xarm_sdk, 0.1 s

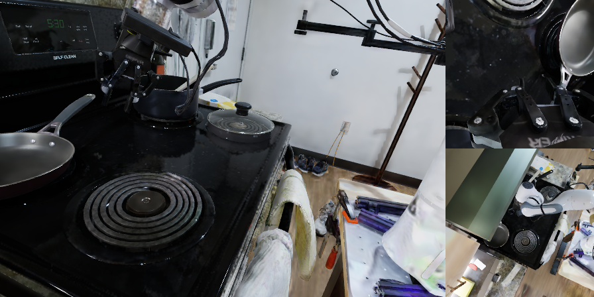R 681 72 110, 18 32 -93, 60 71 36, 42. Camera 300 523 300, 25 -86 -44, -94 -33 12
arm.set_servo_cartesian([681.0, 72.3, 110.5, 158.7, -4.1, 141.3])
arm.set_gripper_position(407)

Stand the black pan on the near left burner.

arm.set_servo_cartesian([689.5, 107.1, 102.5, 151.7, -1.4, 151.8])
arm.set_gripper_position(408)
